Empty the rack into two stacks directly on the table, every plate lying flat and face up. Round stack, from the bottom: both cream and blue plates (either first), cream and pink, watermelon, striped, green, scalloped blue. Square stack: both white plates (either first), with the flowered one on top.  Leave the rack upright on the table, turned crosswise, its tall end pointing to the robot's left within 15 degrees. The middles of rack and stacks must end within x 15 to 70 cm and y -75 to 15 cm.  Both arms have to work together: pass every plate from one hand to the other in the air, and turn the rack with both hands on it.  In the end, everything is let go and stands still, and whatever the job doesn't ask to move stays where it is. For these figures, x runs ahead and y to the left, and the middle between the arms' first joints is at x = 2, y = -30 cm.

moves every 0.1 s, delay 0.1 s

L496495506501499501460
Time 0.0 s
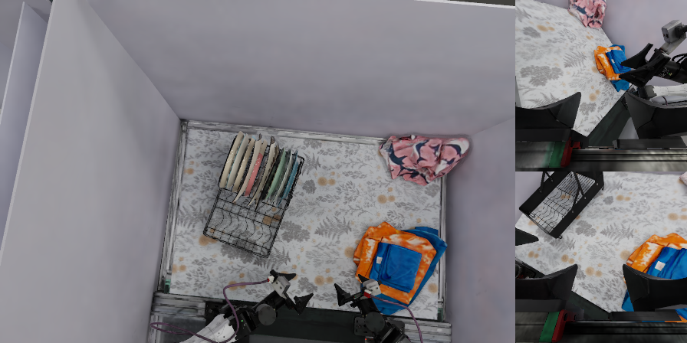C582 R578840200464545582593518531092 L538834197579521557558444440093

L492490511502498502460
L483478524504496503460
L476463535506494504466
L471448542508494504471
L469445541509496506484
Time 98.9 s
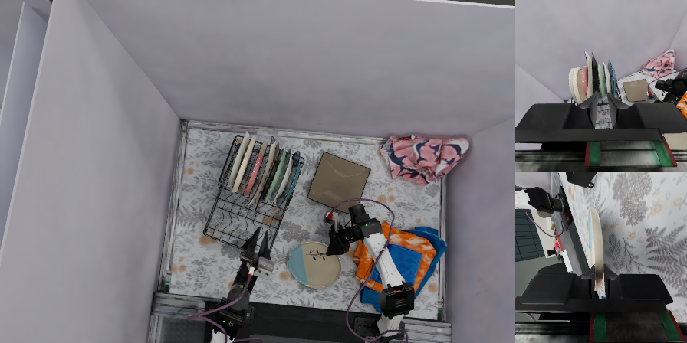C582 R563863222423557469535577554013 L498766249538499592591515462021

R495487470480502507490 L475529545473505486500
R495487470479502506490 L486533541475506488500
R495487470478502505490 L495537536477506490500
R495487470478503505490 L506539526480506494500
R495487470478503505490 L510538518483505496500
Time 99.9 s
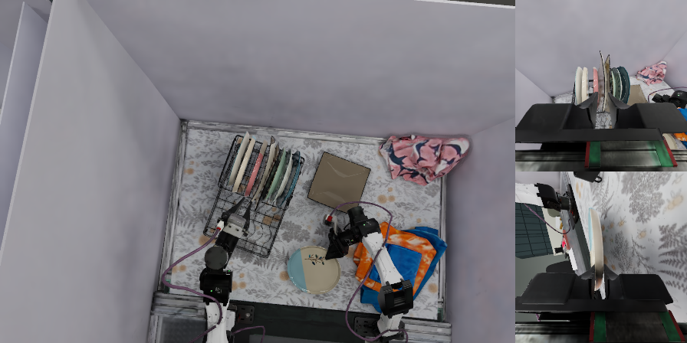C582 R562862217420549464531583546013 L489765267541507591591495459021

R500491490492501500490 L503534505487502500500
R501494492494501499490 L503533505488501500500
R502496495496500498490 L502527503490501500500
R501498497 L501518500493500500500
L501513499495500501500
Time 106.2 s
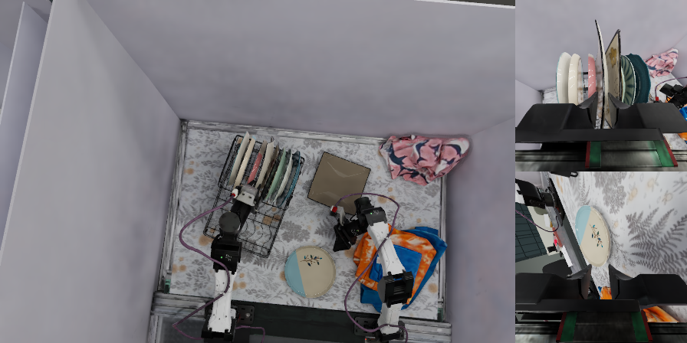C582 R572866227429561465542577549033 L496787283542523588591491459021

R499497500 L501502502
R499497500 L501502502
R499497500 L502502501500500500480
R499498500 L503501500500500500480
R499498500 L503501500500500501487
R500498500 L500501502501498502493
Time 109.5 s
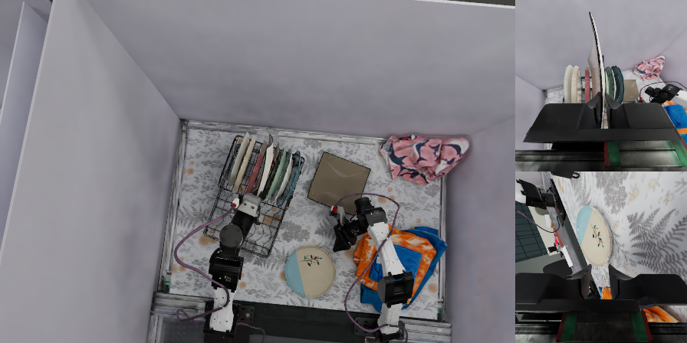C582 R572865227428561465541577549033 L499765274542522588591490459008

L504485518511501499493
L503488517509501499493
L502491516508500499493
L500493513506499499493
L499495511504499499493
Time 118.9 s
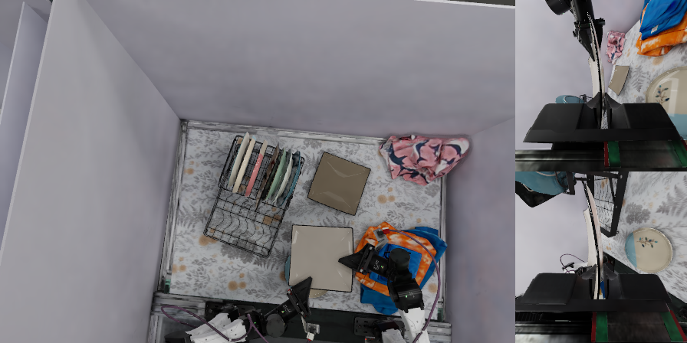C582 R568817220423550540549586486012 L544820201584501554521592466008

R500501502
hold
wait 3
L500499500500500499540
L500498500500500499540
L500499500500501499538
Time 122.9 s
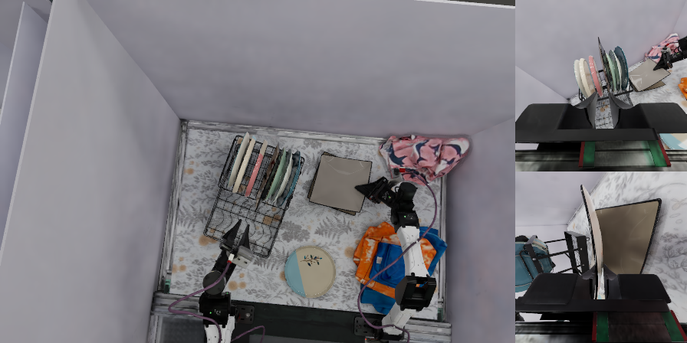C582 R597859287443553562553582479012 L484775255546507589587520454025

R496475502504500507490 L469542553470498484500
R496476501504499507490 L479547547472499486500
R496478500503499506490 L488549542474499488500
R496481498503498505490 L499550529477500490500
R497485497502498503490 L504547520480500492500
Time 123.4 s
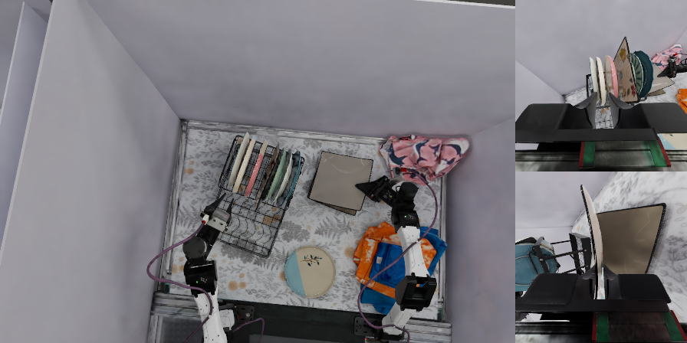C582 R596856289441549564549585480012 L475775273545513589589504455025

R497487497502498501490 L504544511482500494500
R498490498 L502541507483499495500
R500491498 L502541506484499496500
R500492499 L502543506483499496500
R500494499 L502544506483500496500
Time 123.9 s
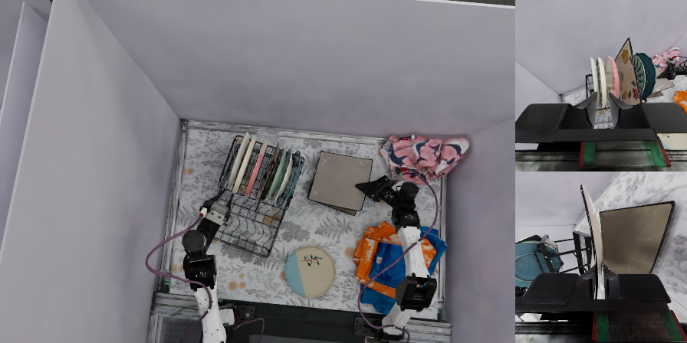C582 R595853288439547564547586482012 L475775274545513589589502455025

L502544506483500496500
R500503499 L501542506484499497500
R501505500 L501535503487499498500
R501505500 L500525500491499499500
R501505500 L499514498495499499500
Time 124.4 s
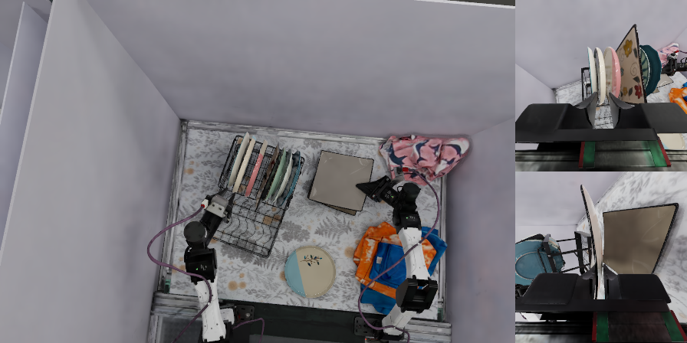C582 R595852288439546564547586482012 L476785276546523586589493455025

R501504500 L498505499
R500503501 L498500499
R500503501 L498497500
R500502501 L498497500
R501502502 L498495500
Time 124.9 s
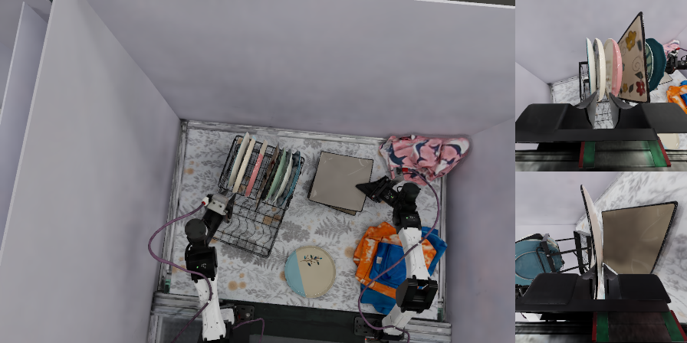C582 R595852288439547564548586482012 L476788275545525586589491455025

R500502501 L499495499
R500502501 L499495500
R500502501 L500495499
R500502502 L500495499
R500502501 L500495499
R500502501 L500495499
R501502501 L500496499
R500502501 L500496499
R500502501 L500497499
R500502501 L500497499
R501501501 L501497499
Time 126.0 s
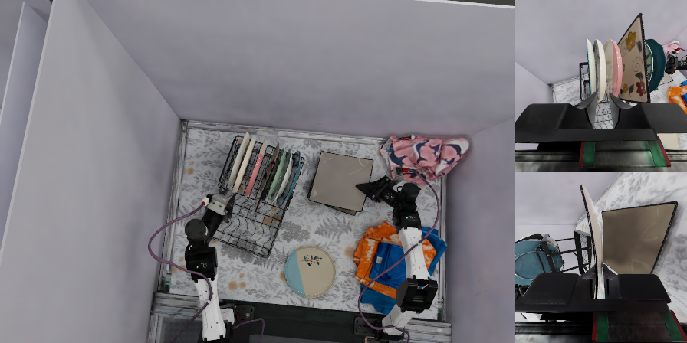C582 R595852288439547564548586482012 L476787276545524586589492455025

R501502501 L500498499
R500501501
R501501501
hold
R499506500502503500490 L503501504
R498510500503506499490 L504502509
R497519499504508499490 L507503516
R498523498504509499490 L509505524
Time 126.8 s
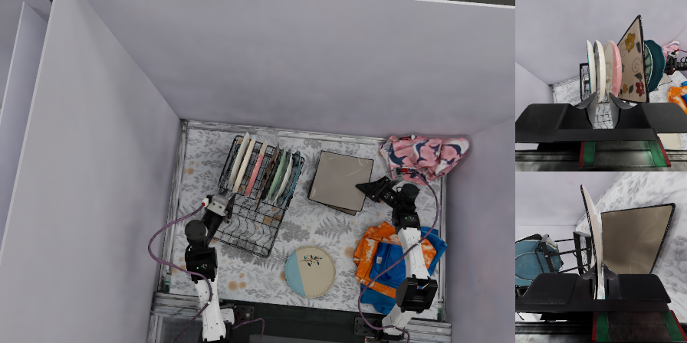C582 R596857287441547566548586481012 L476786276545524586589493456025

R498517499505507498490 L511507528
R498509502506505498490 L509509529
R500505504506504498490 L508509528
R503512502503504498490 L508506526
R505518500501503497490 L511504528
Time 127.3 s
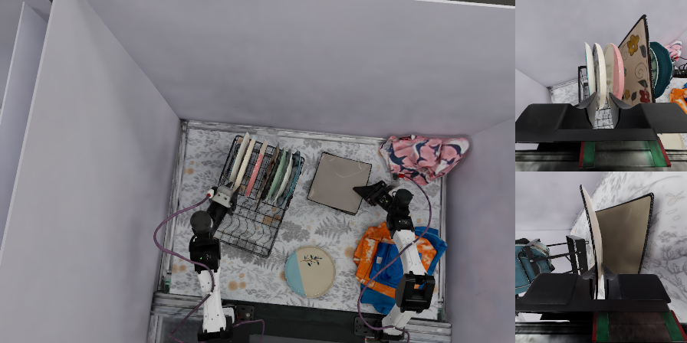C582 R596864286445547569549585481012 L480789283545525586589493455025

R507524498499503497490 L513505530
R508531497497503496490 L512506529
R508538496496503495490 L510507526
R508544495495503493515 L506506519
R508551494493503491515 L503503514
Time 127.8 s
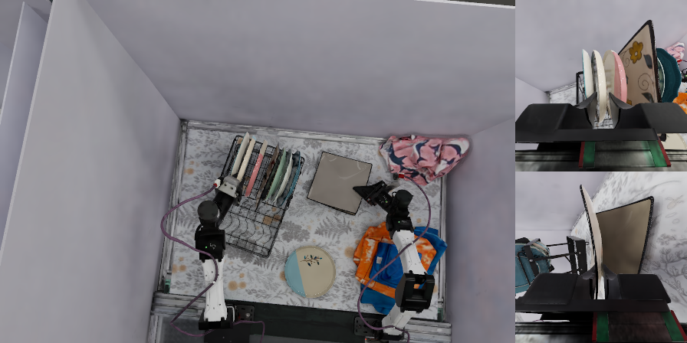C582 R596865287445545570549586483012 L483791290545525586589493455025

R509553493492504489514 L502501510
R508553492491504489500 L502501510
R512542490491503491500 L502502509
R516532487492503492500 L502503508
R523522483492503493500 L502504506
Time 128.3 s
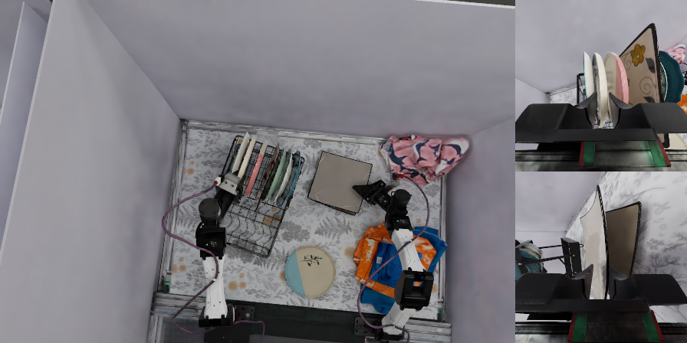C582 R598869288448548571553583483026 L484790291545524586589493455025

R528514480491503494500 L500503503
R537502477491503495500
R540489475492502495500
R534480476494501495500
R525478477495500496500
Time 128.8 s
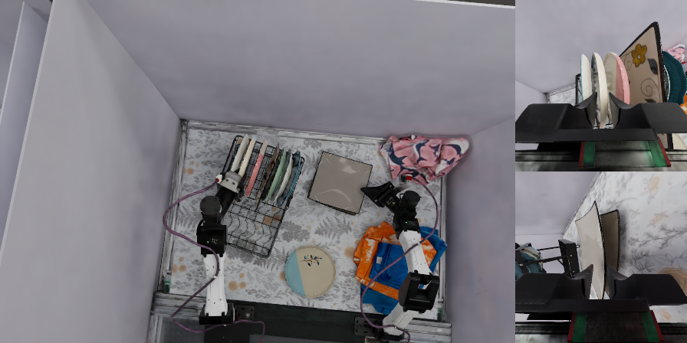C582 R609866285452551571554581478027 L484791292546524586589492455025

R513490481494499497500
R505510481491499497500
R502528481487500497500
R503536481486500497500
R503536483487501497500
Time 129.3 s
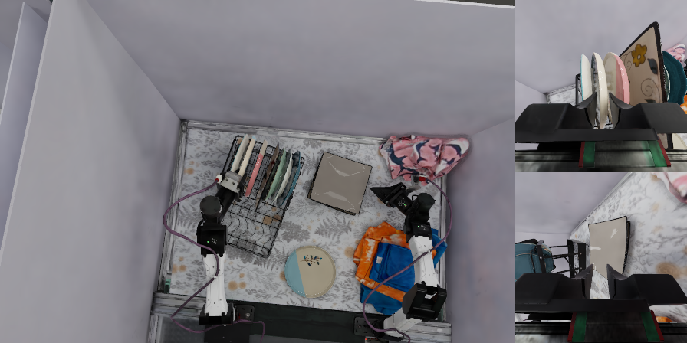C582 R612854284450547573555582485026 L484791292546524586589492455025

R503534484487501497500
R503532485488501498500
R503530486489502498500
R503527489490502499500
R503522492492502499500
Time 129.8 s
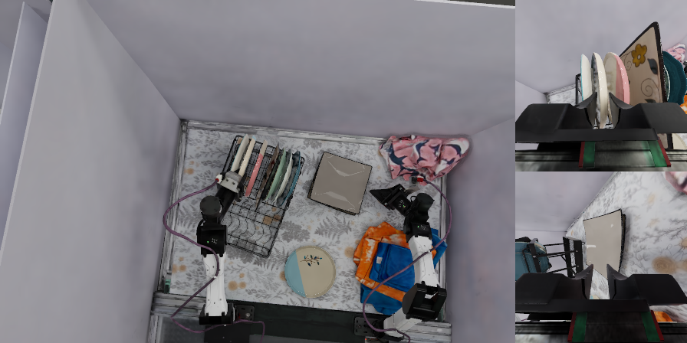C582 R612859281451552570557580480026 L484791292546524586589492455025

R502513497495502500500
R502508500
R501506501
R500504501
hold
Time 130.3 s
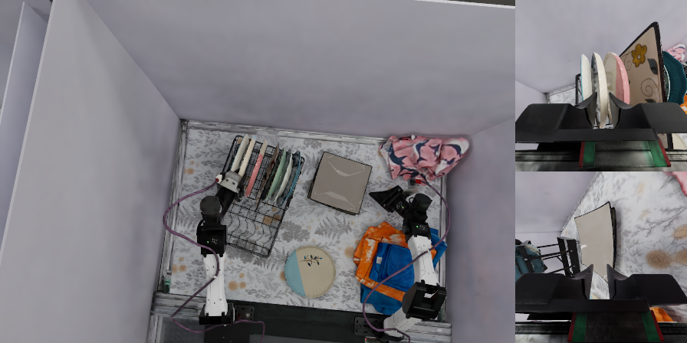C582 R612863280452556568557578476026 L484791292546524586589492455025

hold
R500498501
R500498501
R500498501
R500498501
R500498501
R500498500
R499498501
R499498501
R499497501
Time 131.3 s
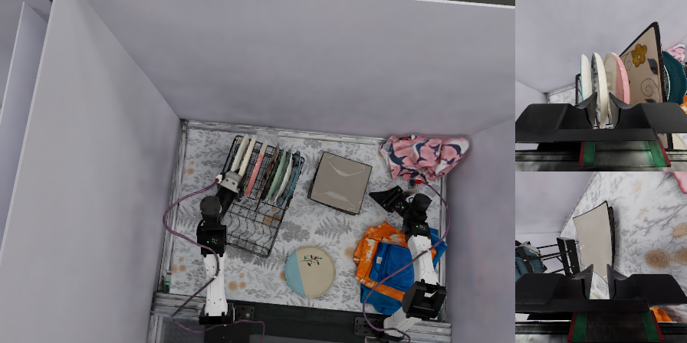C582 R612863280452556568557578475026 L484791292546524586589492455025

R499498501
R499498501
R499498500 L500499500499500499476
L500499500499500498476
L499499500499500498484
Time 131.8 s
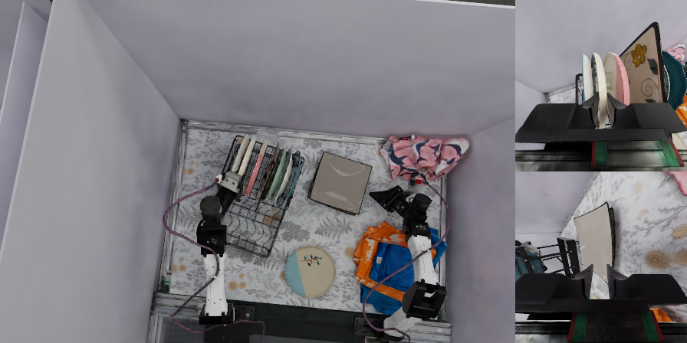C582 R612863280453556568557578475026 L485791292546524586589491455013

L499499500499500497488
L500500500499500497488
L500500501499500498488
L500495500
L500491500
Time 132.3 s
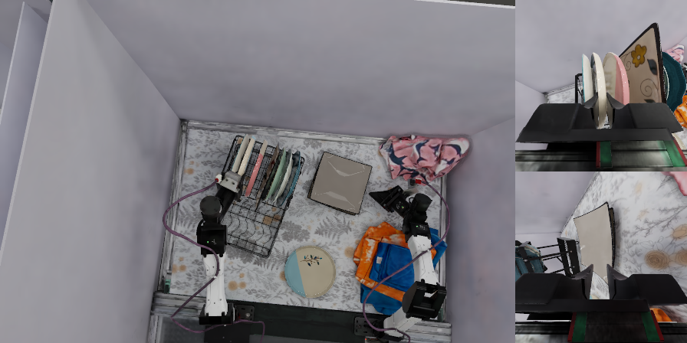C582 R612863280453556568557578475026 L485791292546524586589491455013

L501480499
L502471499
L503457498504500498490
L504445496508500498490
L505431495516501497490
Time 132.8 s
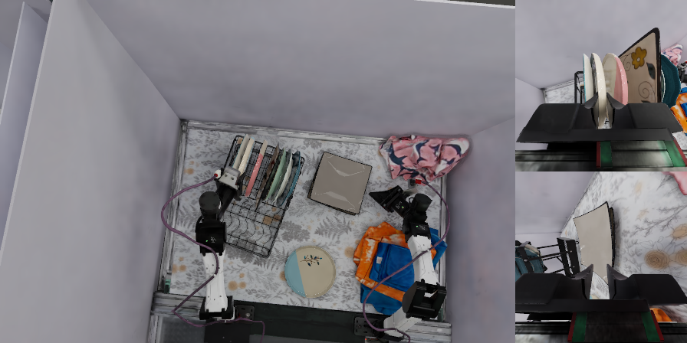C582 R612863280453556568557578475026 L484788292545530584589486457013

L505421494522501496490
L505425495524501496490
L505429496525501497490
L504441499522501498490
L503449500520501499490
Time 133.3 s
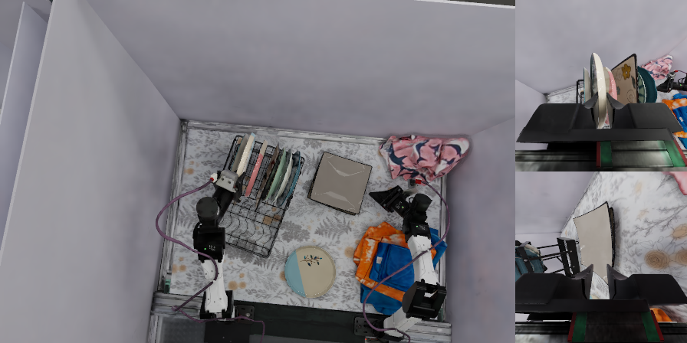C582 R612863280452556568557578475026 L485776291545522586589486457013

L503451500519501499490
L503453500519501500490
L503455501519501500490
L503457501518501500490
L502458501518501500490
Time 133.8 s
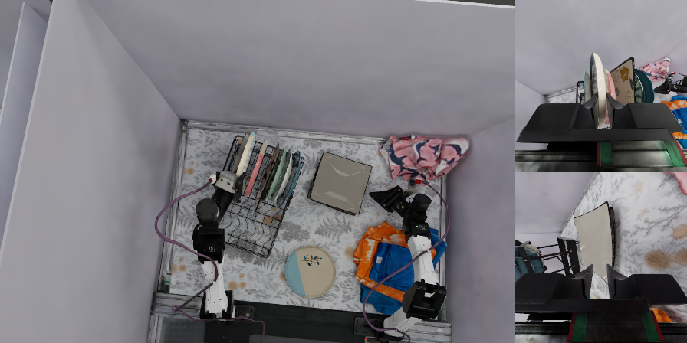C582 R612863280452556568557579475026 L485774291545520587589486457013

L502460501517501501490
L502465501515501501490
L502471500513501501490
L501479501510501501490
L500488502506501501490
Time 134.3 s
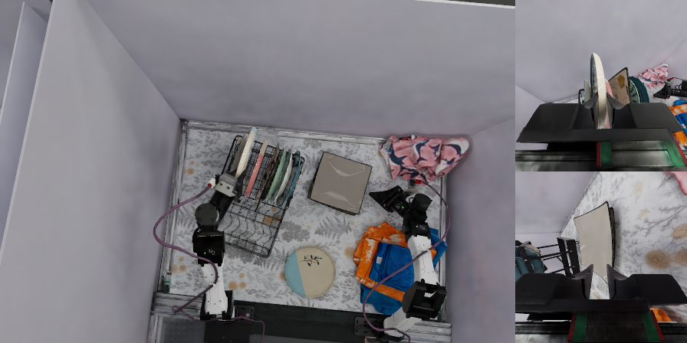C582 R612863280452556568557579475026 L486765291546510588589491455013

L499494500503500501490
L499498500
hold
hold
hold
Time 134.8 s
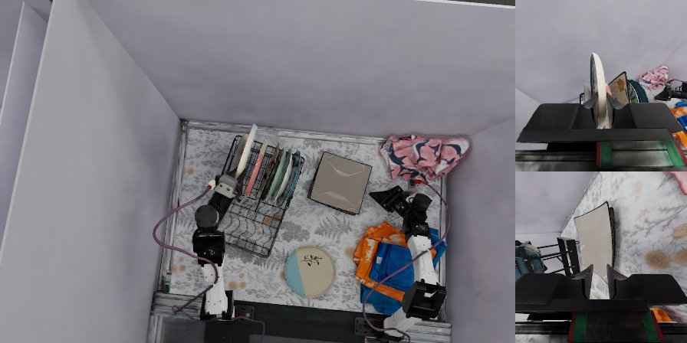C582 R612863280452556568557579475026 L486763291546507588589492454013

hold
R497493496500499499529 L505494498502499500490
R494487492500498499529 L511488497504498499490
R487473481499495498522 L525473494509496497490
R481459472499493497500 L538459491513494494490
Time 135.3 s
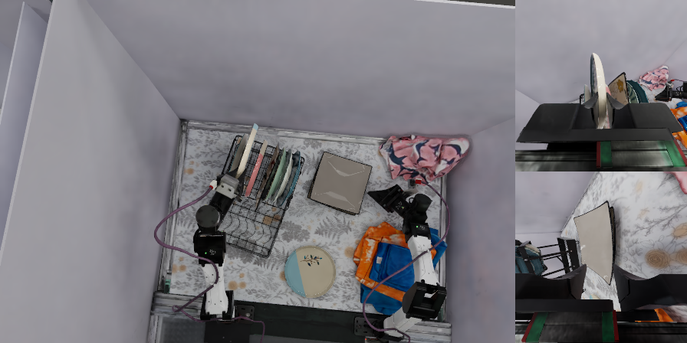C582 R612861279452556568557578475055 L489762292546505588589494454013

R474449462499491496500 L549449487516491492490
R468446457499489496500 L554443482518490490490
R466451452497489496500 L558446480517490486490
R468457451495489496500 L575448474517497483490
R469461450493489495500 L592459472516504481490
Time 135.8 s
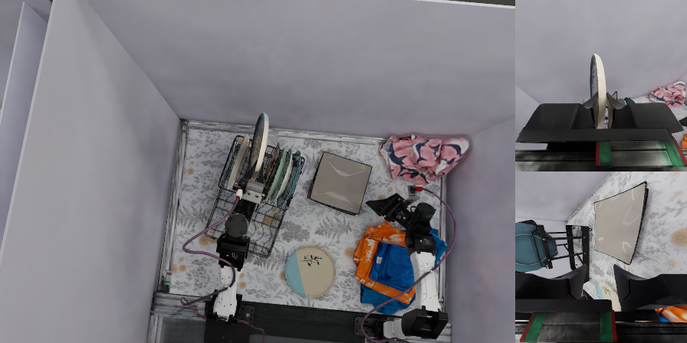C582 R602838266448555565562577484055 L502750293528487595596504473015

R470460451494489495500 L603473473513509480490
R471455452495489495500 L602500483509511484490
R472451451497490495500 L587520498506507486485
R473450450498490495500 L590544506505510491484
R473453449497491495500 L597566511502513497484
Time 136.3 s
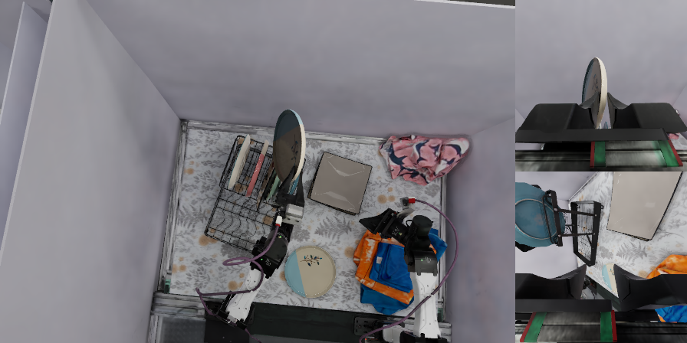C582 R590820249442559556566575491055 L527737285522458588597499475018

R474455449497491495500 L597589510499514505483
R475458448497492494500 L589605511496511513490
R478462449497493494500 L566606502498504520488
R480464450497493493500 L540583487504499520489
R486473460497495494500 L520556467509497519489
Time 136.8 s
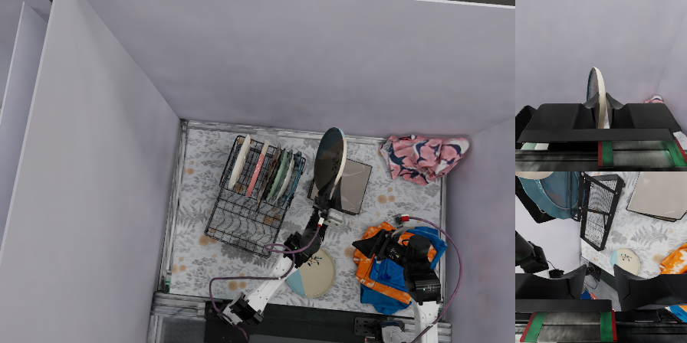C582 R578800231436559550568573501055 L559773284540466585591511461012

R492482469496497494500 L510534450512497518490
R499497482495499494500 L504515433514499516490
R503504491496501495500 L498501424516499514490
R504506497497501495500 L490495423517498513490
R503506500498501496500 L486502427515497514490
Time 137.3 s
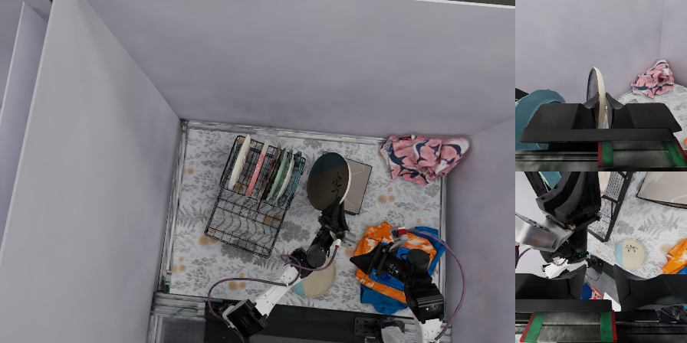C582 R575794224435561546569572502055 L566794263550472582585537462012

R503505501498501496500 L484514432512496516490
R503505501499501496500 L485527435509495519490
R502504502499501496500 L485536436508495521490
R501503503 L485540436507495522490
R500502503 L481541437507495523490
